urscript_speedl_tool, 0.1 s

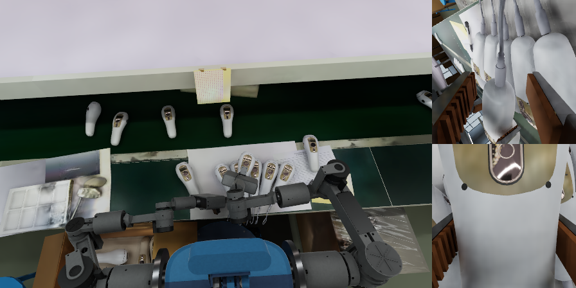R 96 1025 360, 17 85 50, 95 0 -33, 51. L 32 1024 261, 82 53 21, -57 77 29, 32. Camera 1124, -2 89 46, 100 2 0

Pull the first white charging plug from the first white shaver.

speedl(in_tool([0.000, 0.000, 0.000, 0.00, 0.00, 0.00]), a=5) # right
rq_move(222) # right
speedl(in_tool([0.007, -0.007, 0.000, 0.00, 0.00, 0.00]), a=5) # left
rq_move(140) # left
